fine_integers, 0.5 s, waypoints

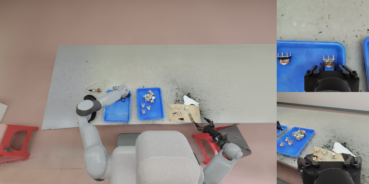R 294 -455 236, 76 30 -57, 36 -93 -1, 89. L 581 146 22, 25 1 -97, 2 -100 0, 26. Camera 58 30 1336, 40 -1 -92, -1 -100 0
29374,-45507,23585,-25918,-4786,-13453,8940,58108,14595,2190,-31134,-238,-3950,2644

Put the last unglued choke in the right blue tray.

29374,-45507,23585,-25918,-4786,-13453,8940,58186,14427,6826,-31138,-190,-4033,0
